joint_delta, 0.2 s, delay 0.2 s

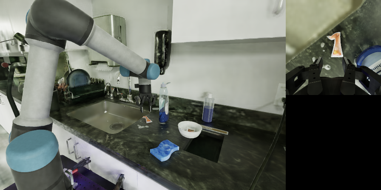R joints -193 -73 101 -115 -96 -64, 569 -19 83, -7 -9 -99, 79 -62 0, 42. Camera -109 -457 410, 79 54 -28, 56 -83 -1

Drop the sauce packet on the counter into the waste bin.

R505515489496495494499
